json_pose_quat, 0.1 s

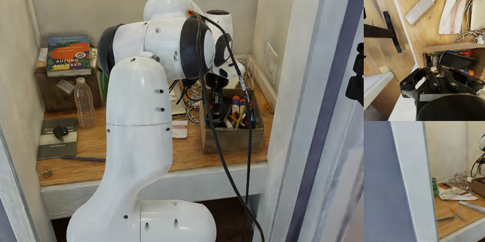R 615 -225 149, -6 -3 -100, 99 -14 -6, 28. Camera -445 -40 961, 78 -5 -62, -7 -100 0
{"arm": {"position": [0.615, -0.225, 0.149], "rotation": [0.010, -0.755, -0.655, 0.034], "gripper": 0.028}}

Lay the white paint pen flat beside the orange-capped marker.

{"arm": {"position": [0.614, -0.250, 0.148], "rotation": [0.022, -0.789, -0.612, 0.039]}}
